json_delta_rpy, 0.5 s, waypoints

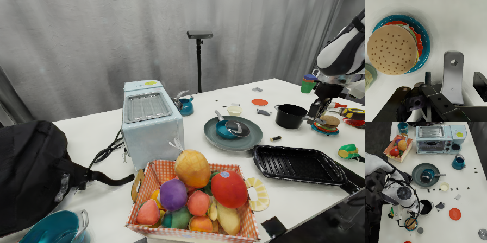R 505 -249 67, 0 0 -100, 8 100 0, 60. Camera 413 511 434, 68 -50 -53, -62 -79 -6

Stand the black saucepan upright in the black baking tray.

{"arm": {"position": {"x": 1.0, "y": -1.9, "z": -4.1}, "rotation": {"roll": -0.1, "pitch": 0.0, "yaw": 0.0}, "grip": 0.19}}
